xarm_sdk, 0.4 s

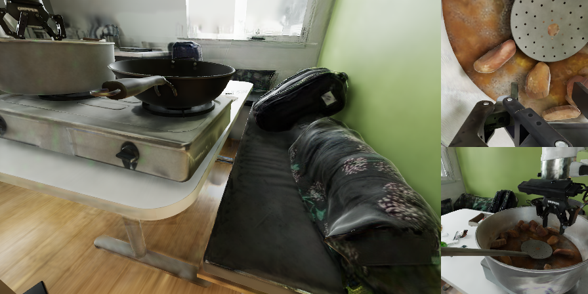R 425 295 242, 0 -6 -100, 100 -2 0, 65. Camera 259 -478 287, 71 50 -50, 60 -80 5
arm.set_servo_cartesian([425.2, 295.3, 241.9, -179.9, 3.4, 89.1])
arm.set_gripper_position(626)

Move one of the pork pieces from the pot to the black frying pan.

arm.set_servo_cartesian([423.9, 283.7, 237.0, -180.1, 0.8, 89.5])
arm.set_gripper_position(623)
